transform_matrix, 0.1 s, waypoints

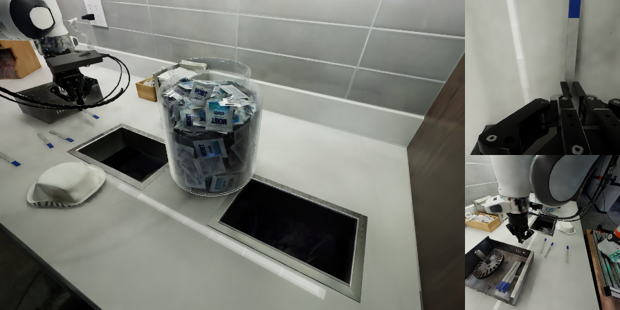R 523 266 44, 2 0 -100, -100 3 -2, 9. Camera 224 -541 395, 66 43 -61, 56 -83 3
matrix: -0.031 -0.999 0.017 0.523 -1.000 0.031 0.003 0.266 -0.003 -0.016 -1.000 0.044; gripper: 0.009

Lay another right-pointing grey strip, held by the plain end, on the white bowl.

matrix: -0.374 -0.927 -0.002 0.510 -0.927 0.374 0.002 0.264 -0.001 0.002 -1.000 0.095; gripper: 0.000
